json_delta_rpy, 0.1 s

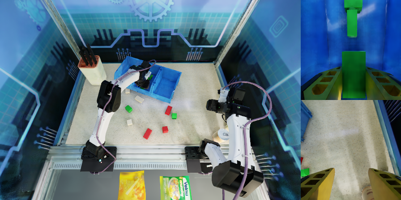R 235 -373 175, 55 -10 -83, -20 -98 -1, 61. L 471 53 46, 28 -8 -96, -39 -92 -4, 31. Camera -113 2 847, 50 0 -87, 0 -100 0

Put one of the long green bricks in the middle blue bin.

{"right": {"grip": 0.62}, "left": {"position": {"x": 0.0, "y": -0.1, "z": -0.3}, "grip": 0.00}}
